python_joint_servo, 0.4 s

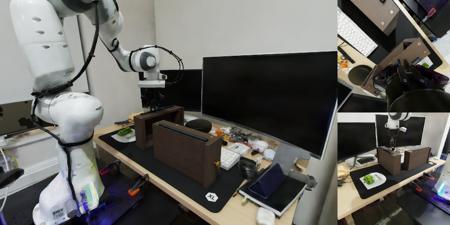R joints 16 -7 -3 -137 0 130 -28, 463 109 217, -3 2 -100, -65 76 3, 20. Camera -164 -589 488, 70 65 -29, 67 -74 -3
arm.servo_j([0.272, -0.120, -0.046, -2.394, -0.002, 2.262, -0.494])
arm.gripper.move(0.020)

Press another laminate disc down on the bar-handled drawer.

arm.servo_j([0.270, -0.110, -0.042, -2.391, -0.030, 2.291, -0.481])
